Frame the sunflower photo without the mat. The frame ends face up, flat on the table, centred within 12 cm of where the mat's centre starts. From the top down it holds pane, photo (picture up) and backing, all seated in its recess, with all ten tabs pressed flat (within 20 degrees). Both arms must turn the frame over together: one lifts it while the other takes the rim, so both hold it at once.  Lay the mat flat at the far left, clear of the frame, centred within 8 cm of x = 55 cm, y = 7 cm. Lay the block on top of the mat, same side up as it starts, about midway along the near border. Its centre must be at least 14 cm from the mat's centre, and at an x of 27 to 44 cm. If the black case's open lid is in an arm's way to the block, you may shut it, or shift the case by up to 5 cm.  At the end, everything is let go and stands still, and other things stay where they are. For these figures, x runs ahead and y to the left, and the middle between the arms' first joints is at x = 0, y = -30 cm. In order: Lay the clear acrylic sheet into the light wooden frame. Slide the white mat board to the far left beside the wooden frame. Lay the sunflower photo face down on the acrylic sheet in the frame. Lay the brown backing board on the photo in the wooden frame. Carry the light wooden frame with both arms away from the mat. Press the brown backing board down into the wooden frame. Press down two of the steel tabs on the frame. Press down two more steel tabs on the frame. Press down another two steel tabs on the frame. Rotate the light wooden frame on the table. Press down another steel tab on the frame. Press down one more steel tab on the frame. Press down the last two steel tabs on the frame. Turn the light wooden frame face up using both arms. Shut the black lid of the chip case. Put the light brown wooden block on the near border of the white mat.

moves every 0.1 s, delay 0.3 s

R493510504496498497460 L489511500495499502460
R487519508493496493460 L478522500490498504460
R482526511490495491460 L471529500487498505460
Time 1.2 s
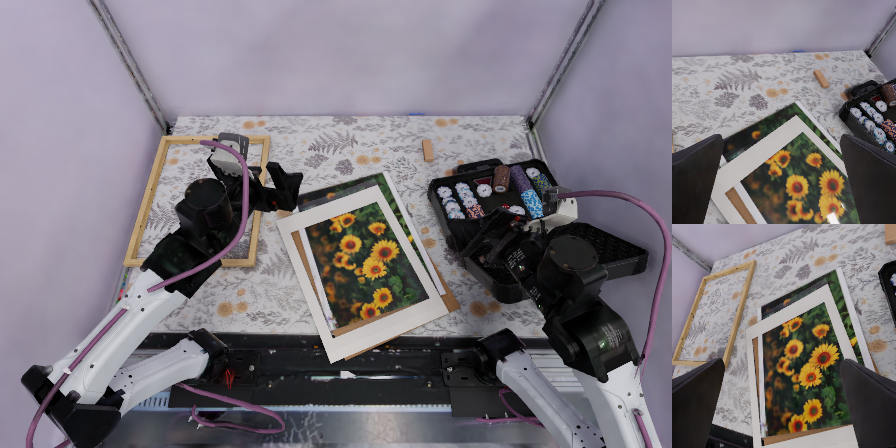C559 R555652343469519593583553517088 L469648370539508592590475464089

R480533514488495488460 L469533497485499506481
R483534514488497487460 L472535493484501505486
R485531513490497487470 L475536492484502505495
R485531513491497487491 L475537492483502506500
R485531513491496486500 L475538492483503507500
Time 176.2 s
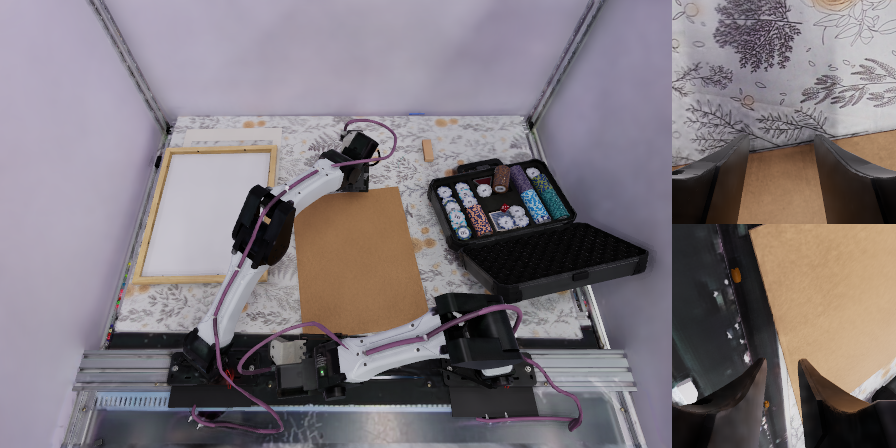C559 R494727309484580557506443582026 L504733421503579561600499496049

R522507501511501490500 L488485505503496502500
R520503503506501492500 L492485503503497501500
R519503504504502492500 L493485503503497501500
R519504502502501491500 L494485503503498501500
R519505502501501491500 L495485502502498501500
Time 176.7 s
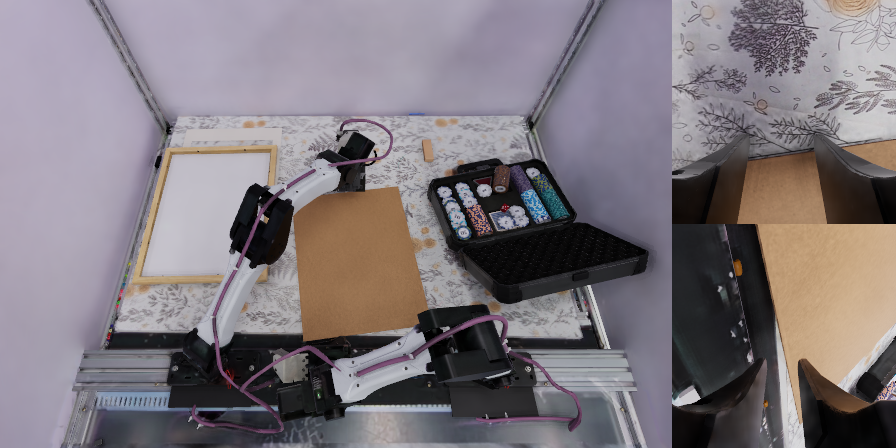C559 R496728308485571569505431573026 L501734422502579562600500498049

R518505501501500491500 L497486502
R515505500501500493500 L499486502
R511505500500500495500 L501487503
R505503499 L504487504503500497500
L505489504503500497500
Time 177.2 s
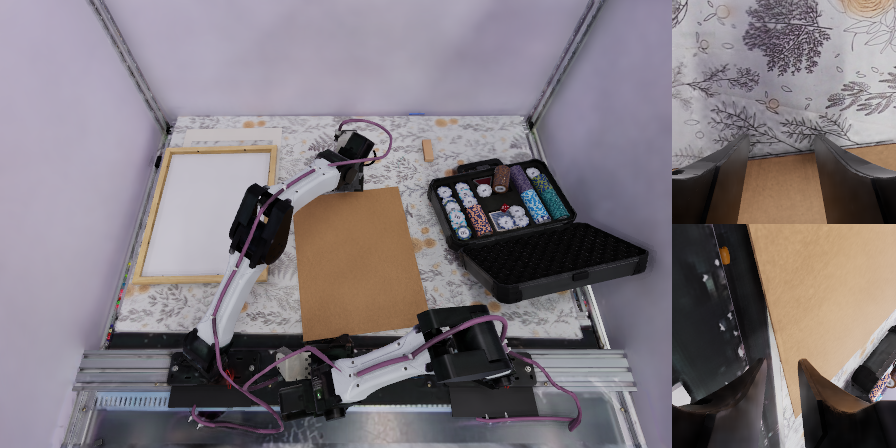C559 R499728309490571570502430571026 L499733421498579561600503500049

R498500498 L505494503502501498500
R498500498 L504499502
R498500498 L504501502
R498500499 L504502502
R498500499 L504502502
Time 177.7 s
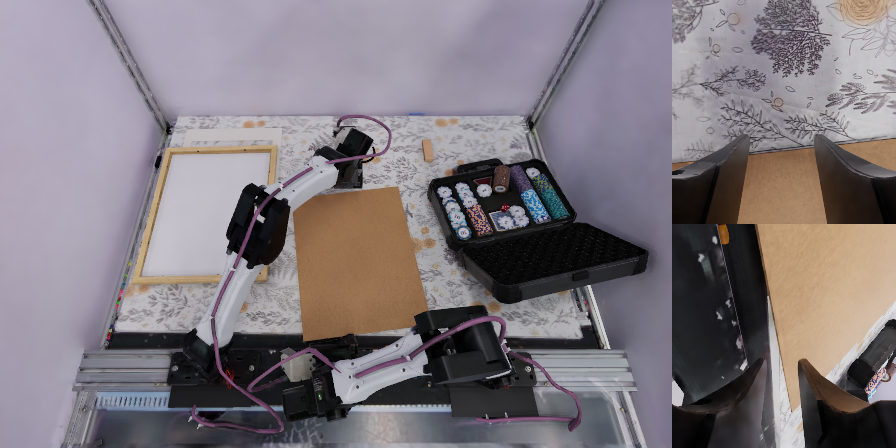C559 R501729309492570571500429571026 L499730422498578563600502500049

L504502502
L503502501
L502502501
L502503500
L501503500
L501503499
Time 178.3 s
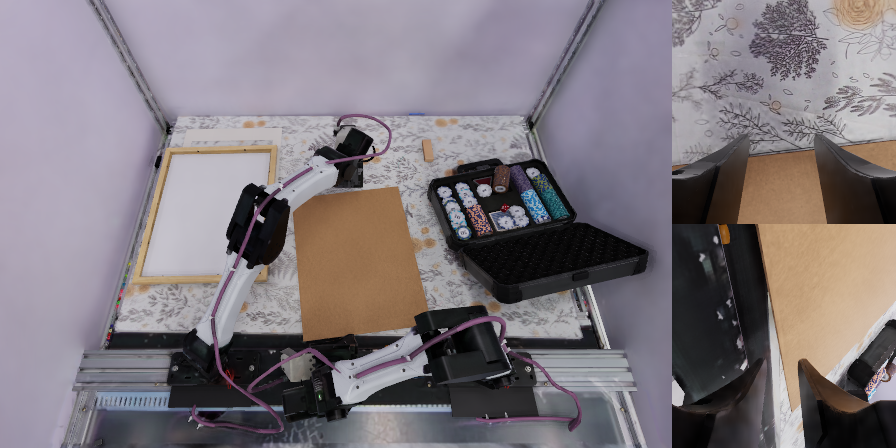C559 R501729309492570571500429571026 L499729423499577564600501500049

L500504499
L501504499
L501504499
L501512500
L501520500
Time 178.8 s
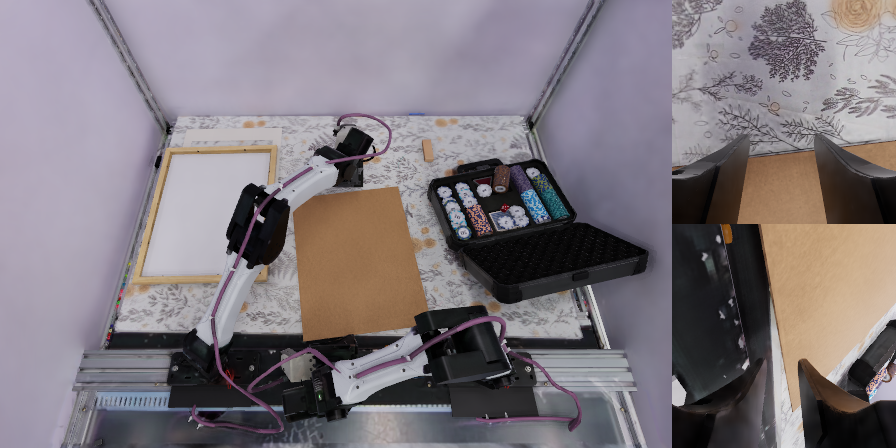C559 R501729309492571570500430571026 L500729423500577564600501500049

L500521500
L499523498
L497526496497500502500
L496529494496500503500
L495529493495500503500
L494529492495500504500
L493533483494500504500
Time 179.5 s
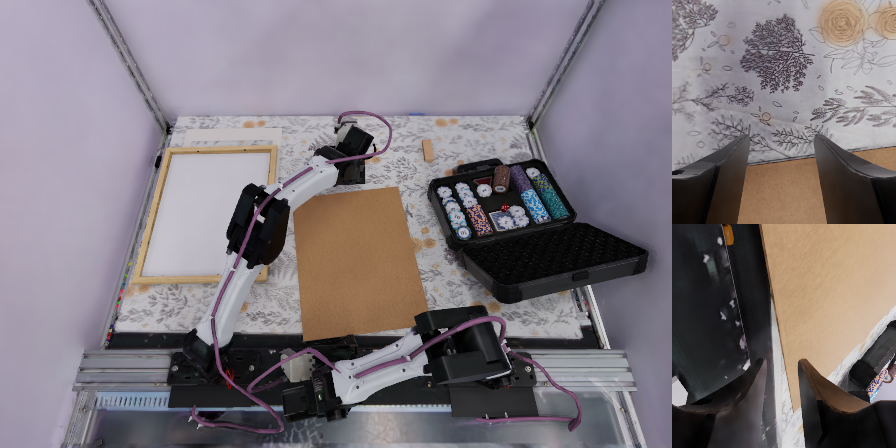C559 R501729309492571570500430571026 L501728425502574567600498500049

L492537475494500503500
L490540467493499503500
L493530466495499502500
L493535459493499503500
L493541453491500504500
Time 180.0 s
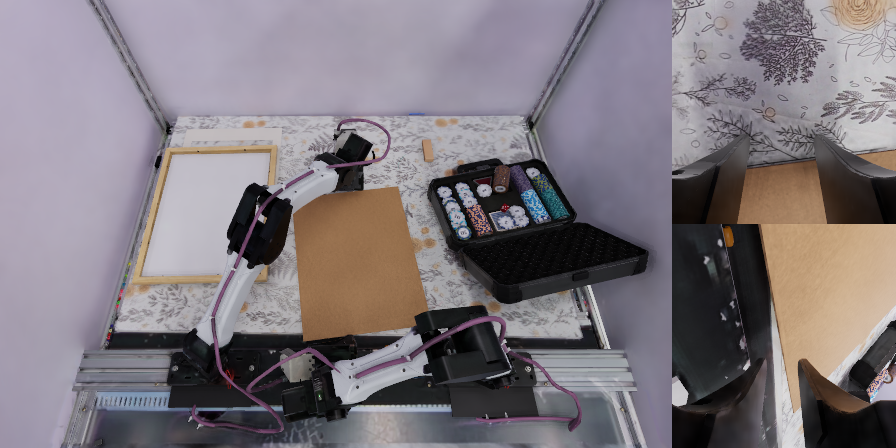C559 R500729309491571570500430571026 L500734423501575566600498500049

L492540450489500505500
L491540448487500506500
R500506500 L491539447485500506500
R500513500 L491539444484501507500
R501514500 L490539448483501507500
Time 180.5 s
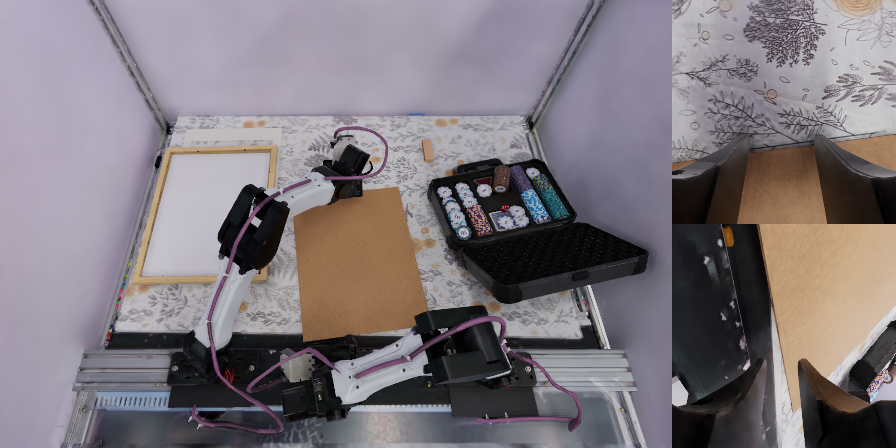C559 R500729309491571570500430571026 L500733419503570572600495501049

R503514501 L490539453483501508500
R505513501501500497500 L491533464484502508500
R507513502501500496500 L491529470484502508500
R509512502501500496500 L492526474484502508500
R509511502501500496500 L493526475484501507500
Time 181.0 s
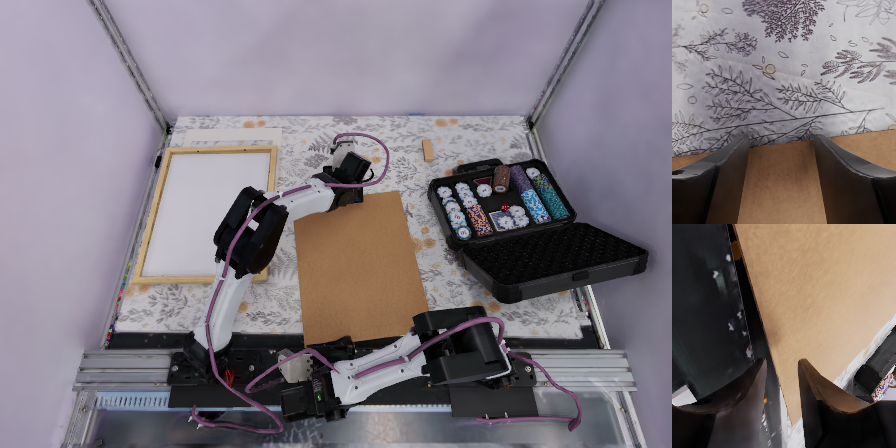C559 R498730308489571569502430572026 L500733415503570572600494502049

R509509502501500496500 L494524480486501507500
R510509502501500496500 L494522484489501506500
R510509502501500496500 L494520487490500505500
R510509502501500496500 L495518489491500505500
R509508502501500496500 L495516492491500505500
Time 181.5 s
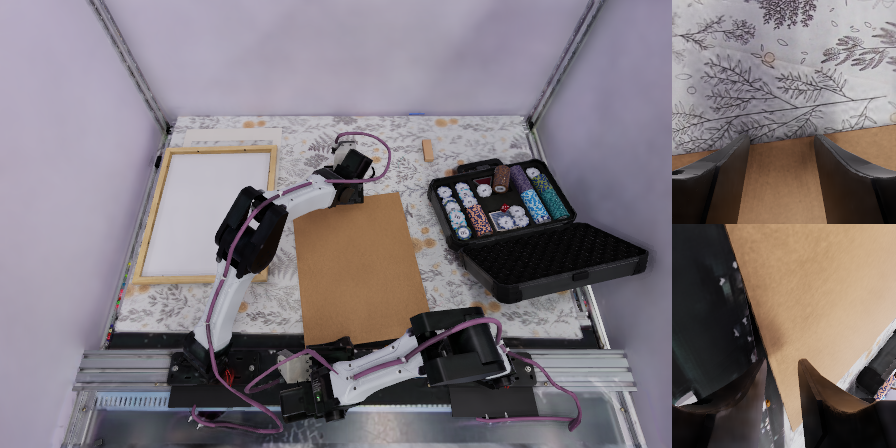C559 R498731308489571569502430572026 L500733413502575566600497500049

R505505501 L495514494492500504500
R502502500 L494514494493500504500
R502502500 L493514492494500504500
R502502500 L493516492494500504500
R501502499 L493517492494500504500
